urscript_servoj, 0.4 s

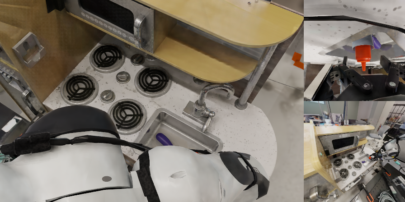R joints -43 67 3 -92 74 127 -153, 553 -251 24, 53 59 -60, -74 67 0, 75. Camera 232 -315 913, 40 28 -87, 57 -82 0
servoj([-0.7497, 1.1714, 0.0507, -1.5985, 1.2923, 2.2088, -2.6729])
rq_move(37)

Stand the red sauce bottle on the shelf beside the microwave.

servoj([-0.7496, 1.1943, 0.0565, -1.5689, 1.2803, 2.2048, -2.6640])
